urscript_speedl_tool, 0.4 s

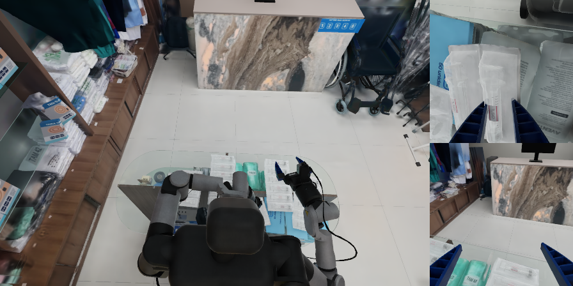R 362 992 510, -23 24 94, 97 -1 24, 102. L 211 1205 330, 32 94 -13, -94 30 -15, 28. Camera 1227, 1 85 53, 100 -1 0

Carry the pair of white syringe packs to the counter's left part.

speedl(in_tool([0.000, 0.000, 0.000, 0.00, 0.00, 0.00]), a=5) # right
rq_move(0) # right
speedl(in_tool([0.004, -0.007, -0.027, 0.00, 0.00, 0.00]), a=5) # left
rq_move(207) # left
